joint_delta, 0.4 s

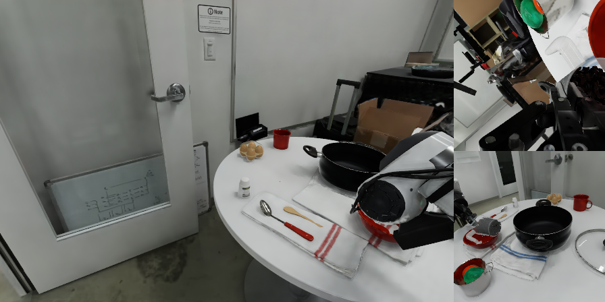R joints 50 44 -18 -122 -44 110 108, 414 33 141, 0 -93 -38, 60 30 -74, 5. Camera 329 714 500, 72 -53 -46, -59 -81 1

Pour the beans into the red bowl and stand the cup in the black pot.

R541605500592512389541495
